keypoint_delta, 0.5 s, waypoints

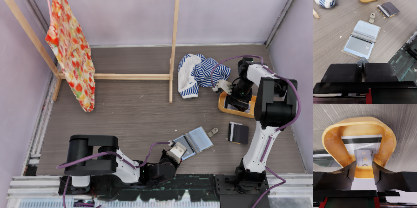R 369 938 525, -3 100 -1, 33 2 94, 53. L 67 940 282, 63 42 66, 74 -5 -67, 0. Camera 960, -2 87 50, 100 3 0

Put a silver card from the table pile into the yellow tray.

R499502499495500486505501515 L495507500494512496495510497
